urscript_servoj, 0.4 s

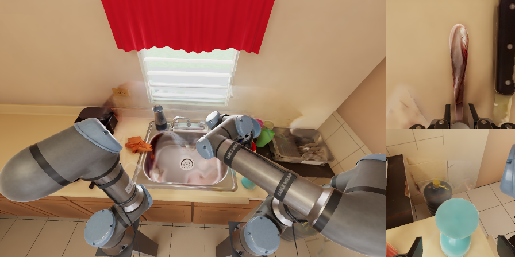R joints -46 -80 -115 -115 71 -202, 310 -321 223, -21 -65 -73, -95 31 -1, 87. L joints -42 -93 -138 -40 90 227, 344 497 19, 0 0 -100, -1 100 0, 24. Camera -101 -46 911, 67 2 -74, 4 -100 1
servoj([-0.8103, -1.3882, -2.0137, -1.9998, 1.2358, -3.5208]) # right
rq_move(0) # right
servoj([-0.7294, -1.6158, -2.4015, -0.6964, 1.5710, 3.9690]) # left
rq_move(185) # left

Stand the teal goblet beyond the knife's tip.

servoj([-0.8119, -1.3962, -2.0186, -2.0177, 1.2238, -3.5122]) # right
rq_move(192) # left
